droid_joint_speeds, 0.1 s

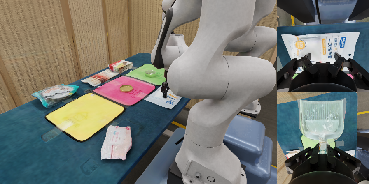R joints -49 -1 31 -133 1 132 37, 480 -407 198, 0 0 -100, -98 18 0, 23. L joints -56 17 4 -147 -3 165 89, 288 -101 12, 2 -2 -100, 4 100 -2, 85. Camera -68 691 520, 51 -70 -50, -81 -59 0

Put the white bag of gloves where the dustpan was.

[0.00, 0.00, 0.00, 0.00, 0.00, 0.00, 0.00, 1.00, -0.12, 0.17, -0.02, 0.36, 0.01, -0.19, -0.17, 0.00]
